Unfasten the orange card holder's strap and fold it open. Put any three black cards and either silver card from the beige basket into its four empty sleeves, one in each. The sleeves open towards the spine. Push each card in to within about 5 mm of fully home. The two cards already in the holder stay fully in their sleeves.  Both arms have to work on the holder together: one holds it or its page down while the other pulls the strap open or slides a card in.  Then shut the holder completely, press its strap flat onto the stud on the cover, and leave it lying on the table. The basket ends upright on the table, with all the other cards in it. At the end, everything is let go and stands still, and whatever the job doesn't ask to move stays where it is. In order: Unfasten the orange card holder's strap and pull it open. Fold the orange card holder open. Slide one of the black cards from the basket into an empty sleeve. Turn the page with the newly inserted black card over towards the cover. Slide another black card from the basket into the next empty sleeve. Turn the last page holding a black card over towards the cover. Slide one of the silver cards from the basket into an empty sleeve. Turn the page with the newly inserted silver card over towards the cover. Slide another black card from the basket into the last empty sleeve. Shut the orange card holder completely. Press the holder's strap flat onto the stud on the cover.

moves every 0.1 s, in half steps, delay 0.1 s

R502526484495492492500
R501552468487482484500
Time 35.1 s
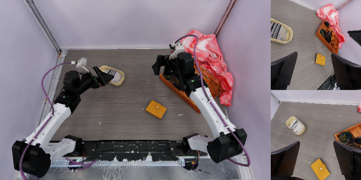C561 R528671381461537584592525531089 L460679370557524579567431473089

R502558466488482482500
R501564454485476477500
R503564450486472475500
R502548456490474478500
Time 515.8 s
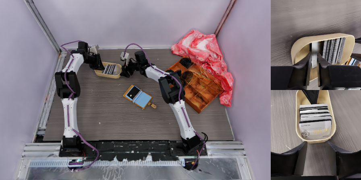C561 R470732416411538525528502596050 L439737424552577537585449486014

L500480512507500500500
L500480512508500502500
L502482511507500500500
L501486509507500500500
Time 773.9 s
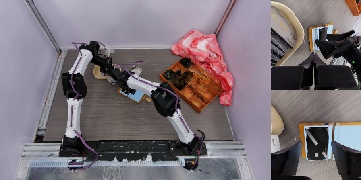C561 R483735386517580557583519448077 L463721399576565497560428464001

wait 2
R498502501
R498502501501500502495
R498502501501500502495
R498500501501500502494
R498502501501500502494
R498502501501500502495
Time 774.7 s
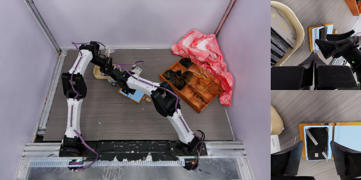C561 R483735386517580557583519448070 L463721399576565497560428464000

R500502500499500503494
R502502499498500501494
R502504496497500499494
R503502498498500501494
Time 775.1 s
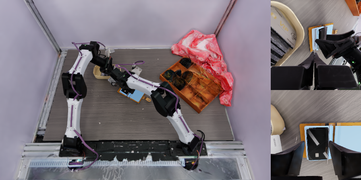C561 R483735386517580557583520448062 L463721399576565497560428464000

R502502496498500501494
R501502497498500501494
R501502497498500501494
R502500496497500499495
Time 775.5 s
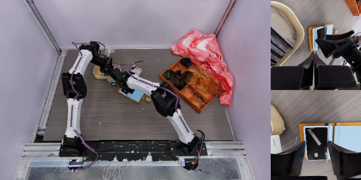C561 R482736387517580558583520448059 L463721399576565497560428464001

R502500496497500499495
R502500496497500499507
R502500496
R502500496
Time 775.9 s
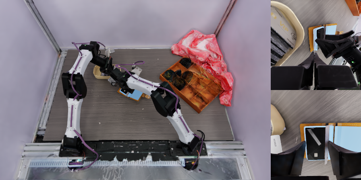C561 R482736387516580558583521448058 L463721399576565497560428464001

R501500494
R501500494
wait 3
R505498492503500505500
R510494486508498512500
R516494480509500518500
R517492479510498520500
R514488484513498520500 L504498500
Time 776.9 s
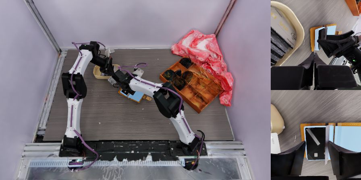C561 R484735384512579560581527449058 L463721399576565497560428465000

R511486488514498522500 L511500498498500497500
R512484490514500522500 L519500492496500493500
R513484491515500523500 L522502490495500489500
R513482494517500522500 L527502487494500487500
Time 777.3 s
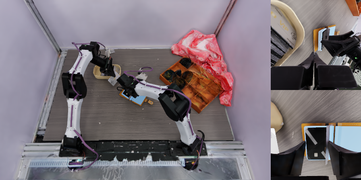C561 R487735380504577564579537450058 L463722398576565496560427467001

R512482497516500521500 L531494489499502487500
R510482501514500517500 L534482494503502486500
R509482503514500517500 L534476494505502485500
R509482503513502516500 L534472494505502485500
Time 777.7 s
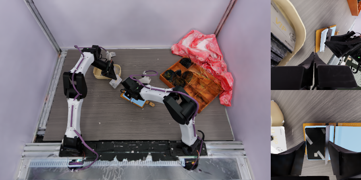C561 R488734378498574567575545453058 L465726395578562493558424472001

R513482501513502516500 L532468494505502485500
R509482503511502514500 L528462499507502486500
R507482507511502510500 L523460502508502487500
R505482511509502506500 L518458502510502489500
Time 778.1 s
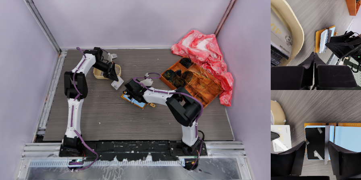C561 R490734376494572569573550454057 L468728394580560491556422473001

R503484512508502505500 L516460502509502492500
R503484512508502505500 L516460502509502492500
R503484512508502505500 L514460500509502492500
R503484512508502505500 L513464501507502493500
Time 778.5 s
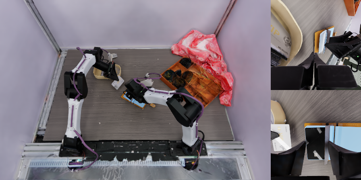C561 R490734376493572569573551454057 L468726394581559492555421472001

R500484512507502503500 L510476501506502494500
R500486512507502503500 L506492501
R498486511506502501500 L501504502
R497486509 L498506501
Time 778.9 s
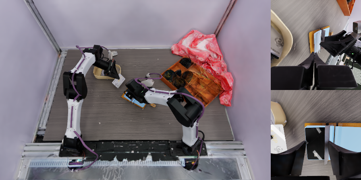C561 R490734376493571570572552454057 L470722394582556493552420469001

R495486508 L498508501
R495486508 L498508501
R495486508 L498506501
R495488508 L498506501
R494490506 L498506501
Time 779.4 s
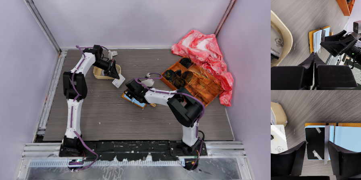C561 R490733377494571570572552454057 L470722394582556493552420469000

R496492505 L498506501
R495492503 L498506501
R495494503 L498506501
R495494503 L498506501
R494494502 L498506501
